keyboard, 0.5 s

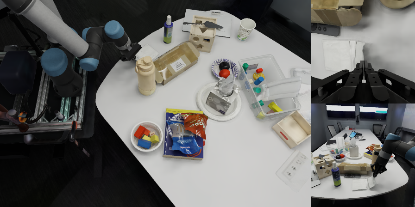R -126 1034 823, 21 95 21, -66 30 -69, 2. Camera 1116, 0 89 46, 100 0 0

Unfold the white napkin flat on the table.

> a1 f1 s1 x1
